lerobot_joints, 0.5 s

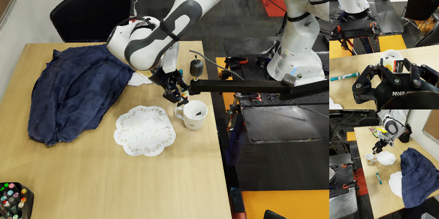R joints 37 42 -30 -103 31 91 -1, 421 141 158, -71 13 -69, 17 98 1, 65. Camera 543 844 951, -4 -63 -78, -100 6 0
{"j1.pos": 36.6, "j2.pos": 42.1, "j3.pos": -29.9, "j4.pos": -103.4, "j5.pos": 30.8, "j6.pos": 91.4, "j7.pos": -0.7, "grip.pos": 74}

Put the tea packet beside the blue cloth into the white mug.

{"j1.pos": 36.7, "j2.pos": 43.5, "j3.pos": -26.9, "j4.pos": -105.3, "j5.pos": 30.8, "j6.pos": 87.5, "j7.pos": 0.2, "grip.pos": 28}
